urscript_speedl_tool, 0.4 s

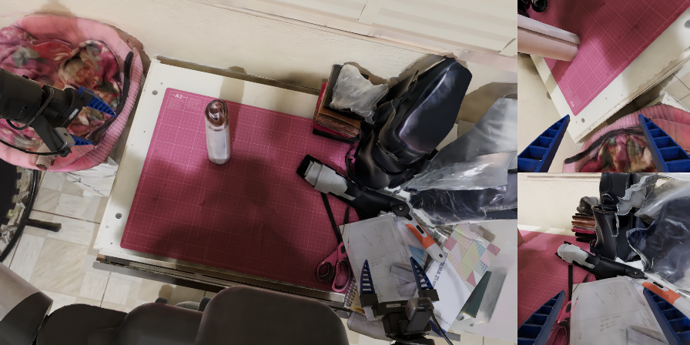R 366 864 28, -6 28 96, 100 -2 7, 102. L -304 837 334, 58 81 3, -67 50 -55, 89. Camera 980, 7 96 27, 100 -8 0

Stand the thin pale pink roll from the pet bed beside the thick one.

speedl(in_tool([0.000, 0.000, 0.000, 0.00, 0.00, 0.00]), a=5) # right
rq_move(0) # right
speedl(in_tool([-0.068, 0.106, -0.089, -0.54, -0.37, 0.77]), a=5) # left
rq_move(51) # left
